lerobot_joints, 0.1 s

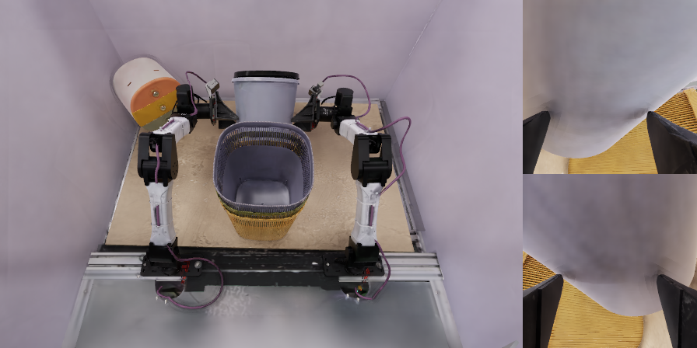R joints 2 135 100 14 -83 47, 489 -117 166, 8 100 -5, 37 -7 -93, 88. L joints -3 135 102 15 81 -48, 495 103 171, 8 -100 -6, -39 -8 92, 88. Camera -163 13 952, 48 -1 -88, 0 -100 1
{"right_j1.pos": 1.9, "right_j2.pos": 134.9, "right_j3.pos": 99.6, "right_j4.pos": 14.4, "right_j5.pos": -83.4, "right_j6.pos": 47.1, "right_grip.pos": 100, "left_j1.pos": -3.3, "left_j2.pos": 135.3, "left_j3.pos": 101.6, "left_j4.pos": 15.4, "left_j5.pos": 81.5, "left_j6.pos": -48.3, "left_grip.pos": 100}

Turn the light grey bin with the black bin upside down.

{"right_j1.pos": 5.3, "right_j2.pos": 135.5, "right_j3.pos": 101.3, "right_j4.pos": 11.3, "right_j5.pos": -83.8, "right_j6.pos": 57.1, "right_grip.pos": 100, "left_j1.pos": -6.5, "left_j2.pos": 135.9, "left_j3.pos": 103.0, "left_j4.pos": 11.4, "left_j5.pos": 82.7, "left_j6.pos": -57.6, "left_grip.pos": 100}
